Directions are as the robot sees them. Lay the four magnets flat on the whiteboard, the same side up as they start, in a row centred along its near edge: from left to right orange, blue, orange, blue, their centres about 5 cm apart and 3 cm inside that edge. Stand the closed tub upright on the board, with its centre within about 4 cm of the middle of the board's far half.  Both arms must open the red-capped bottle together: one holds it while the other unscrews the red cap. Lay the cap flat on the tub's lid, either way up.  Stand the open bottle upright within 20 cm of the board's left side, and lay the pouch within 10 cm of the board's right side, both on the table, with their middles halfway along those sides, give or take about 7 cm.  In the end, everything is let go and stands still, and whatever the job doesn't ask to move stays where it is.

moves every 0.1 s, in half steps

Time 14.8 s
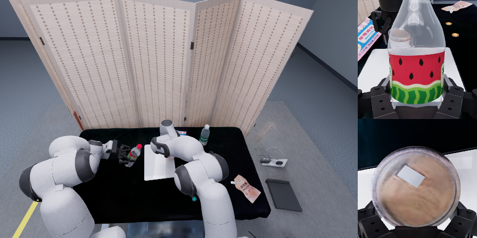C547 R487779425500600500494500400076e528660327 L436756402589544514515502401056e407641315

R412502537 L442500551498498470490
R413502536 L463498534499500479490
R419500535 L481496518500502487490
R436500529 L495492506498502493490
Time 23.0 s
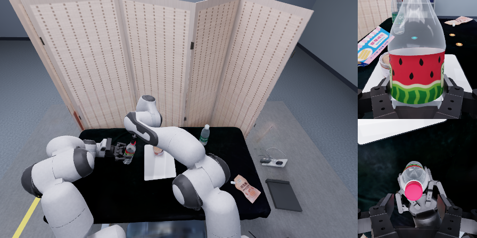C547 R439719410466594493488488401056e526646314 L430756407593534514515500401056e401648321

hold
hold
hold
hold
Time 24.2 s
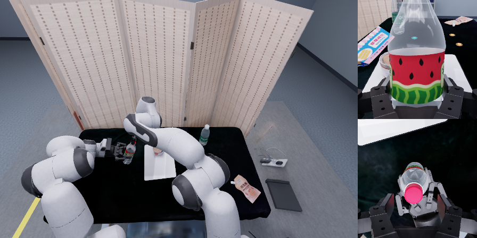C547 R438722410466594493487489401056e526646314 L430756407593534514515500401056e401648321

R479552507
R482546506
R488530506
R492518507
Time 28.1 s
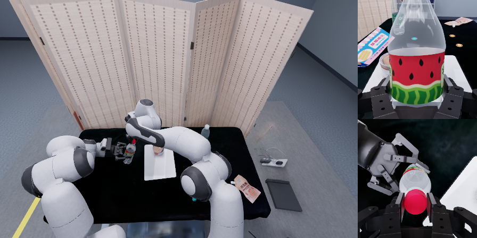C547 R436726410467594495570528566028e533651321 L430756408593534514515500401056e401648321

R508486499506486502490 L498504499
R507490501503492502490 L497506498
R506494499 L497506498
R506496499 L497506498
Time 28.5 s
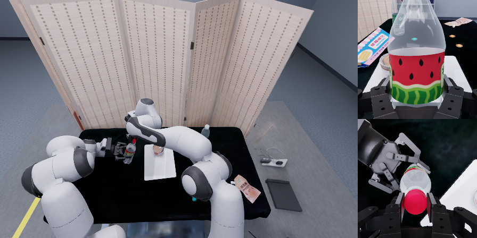C547 R436725410466594495567528569028e533651321 L430755408593534514515500401056e401648321

R506496499 L497506498
R504498498 L497506498
R501500493 L498504499
R494502488 L496502502
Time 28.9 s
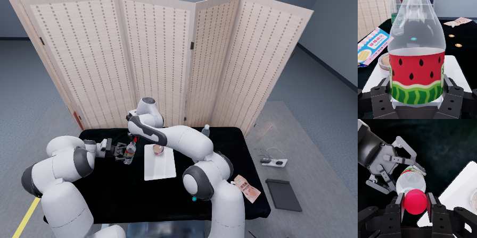C547 R438724412466594496566527570028e534651322 L431756407593533514515500401056e401648321

R492504484 L495502503
R494506485 L495502503
R497506490 L496502505
R501504496 L498502503
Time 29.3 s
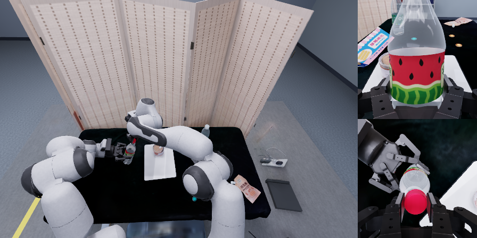C547 R437725410466594495565528570028e534651322 L430756407593533515515500401056e401648321

L499502504
R504498501
R504498501
R504498501
R503498500
R515482504500504497490
R524468509
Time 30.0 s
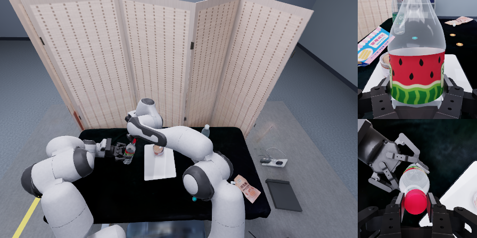C547 R437724410466594495566527570028e535650321 L430756407593534515516500401056e400648321

R544468522498520493490 L502502501501500488490
R560474530493534489490 L503504500503500477490
R570492535491546485490 L503506500507500459490
R571508536490550484490 L500506503509500446490
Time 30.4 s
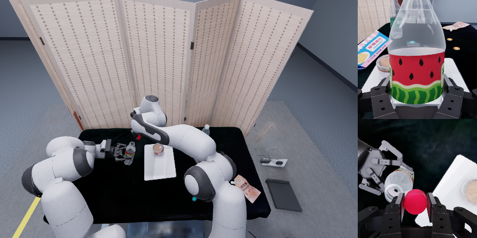C547 R445722416469595500577526558028e536649320 L431757406595527513514499401056e398651322

R565528534490552484490 L497510510509496446490
R561542533488552483490 L495512516510494452490
R552554528489552481490 L495516519509494466490
R545562528491552483490 L498516519509496476490
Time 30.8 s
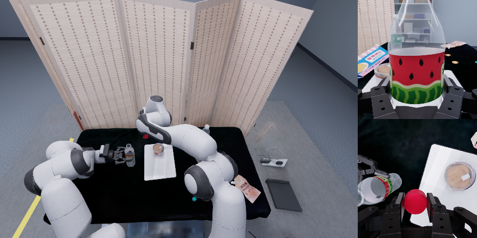C547 R456727422476597502591522534028e536649321 L430761405599509514514499401056e391661327

R536570526491552483490 L501504518505496484490
R530576526492552484490 L502494517504496488490
R526582528494552485490 L500492516505494491490
R523584529494552485490 L500492513503494492490
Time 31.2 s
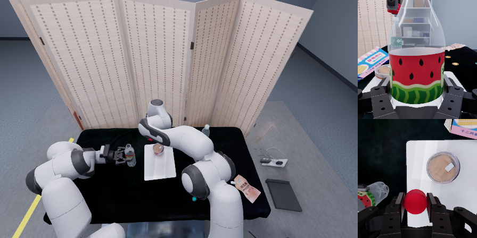C547 R461736424483599503598516512028e535651322 L430762406599506513513499401056e390664328

R522584530494552485490 L499492512503494492529
R522584530494554485490 L499492512503494492529
R521580535494554485490 L498494509503496492529
R519580538497554485490 L496496505502498494520
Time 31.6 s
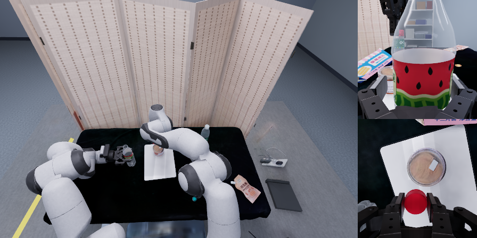C547 R468750427492600501598508481028e532657325 L430761407599504515515500401081e390664328

R516580538497552485490 L494496501502498494508
R513580536495552483490 L494496501
R508574532497540488490 L477496497
R505566527497528490490 L462496493
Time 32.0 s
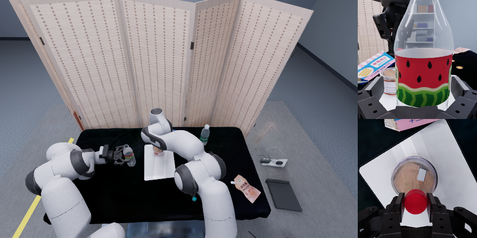C547 R471762430498600500591502459028e528663329 L428761408599502517517500401085e388665328

R500558520498516493490 L442496490
R498552519499510494490 L433500485
R495536516501506496490 L445504482498504503500
R492530517502504497490 L452508480496508505500
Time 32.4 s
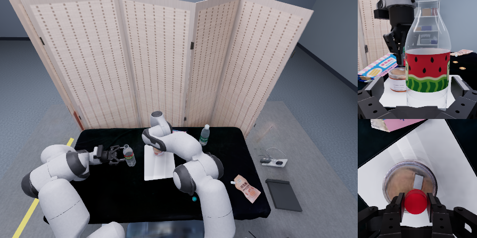C547 R473770431499600498589500455028e527668331 L420760408598500520520502402085e385667326

R490528515 L461508479496510505500
R490526515 L465508480495510506500
R492524514 L469506481495510506500
R492518514504504495490 L472506481493510505500
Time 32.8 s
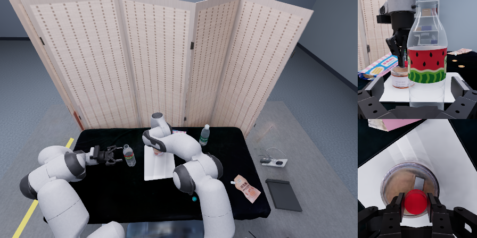C547 R472773431499600498589500455028e527670332 L415760407598500520520503402085e383668326

R492512514504504495490 L475506480493510505500
R489506514 L476506481493510505500
R489504514 L476506481493508505500
R490504515 L476506481491508505500
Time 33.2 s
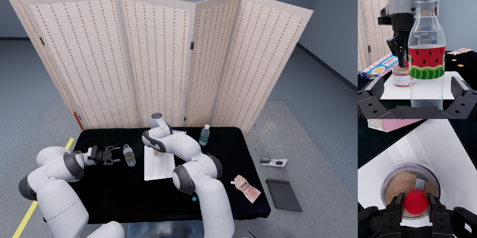C547 R472773431500600499589500454028e527670332 L411760407598500520520503402085e382669326

R493506512 L479506481491508505500
R495506506 L486506482491510505500
R498504503 L491504483491510505500
R503500500 L497504485491510505500
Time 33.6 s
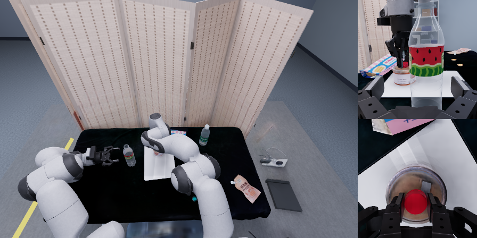C547 R471774433501600501588499453028e525672332 L409760406598500520520503402085e381670325

R504498498 L497504485491510505500
R505496497 L498504483492510507500
R504498495 L498504483492510507500
R501498496 L499504489493506505500
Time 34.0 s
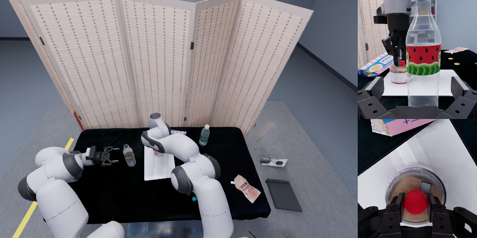C547 R471774433501600500588499453028e525673332 L409761405598501517517501402085e381670325

R501498496 L499502492495504503500
R501498496 L501500496
L504500498
L504500501
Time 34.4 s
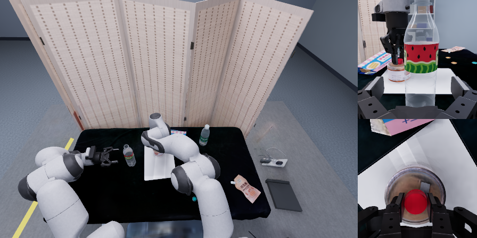C547 R471774433501600500588499453028e525673332 L409761404599502516516500401085e381670325

L504498501
hold
hold
hold
hold
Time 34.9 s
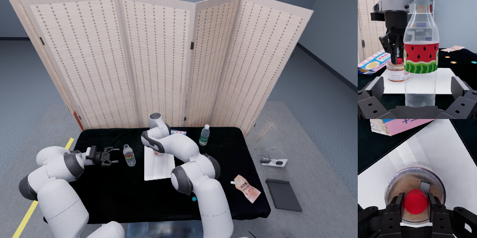C547 R471774433501600500588499453028e525673332 L409761404599503515515500401085e382670326

hold
hold
hold
hold
hold
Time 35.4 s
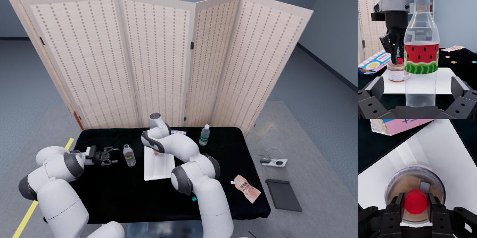C547 R471774433501600500588499453028e525672332 L409761404599503515515500401085e382670326

hold
hold
hold
hold
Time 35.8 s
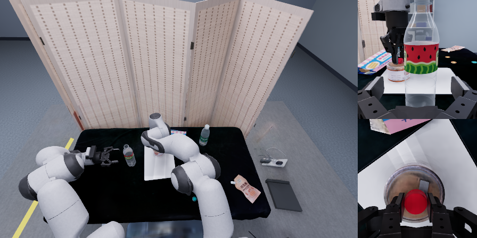C547 R471774432501600500588499453028e525672332 L409761404599503515515500401085e382670326

hold
hold
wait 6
R499500502500498500522
R499500502500498500522
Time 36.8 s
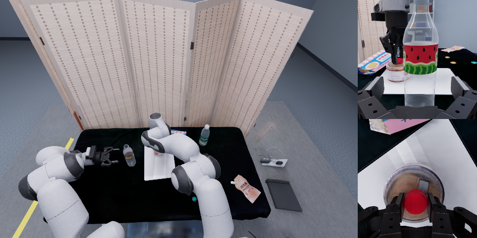C547 R471774432501600500588499453032e526672332 L409761404599503515515500401085e382669326

R499500502500498500522
R500500503500500500513
hold
hold
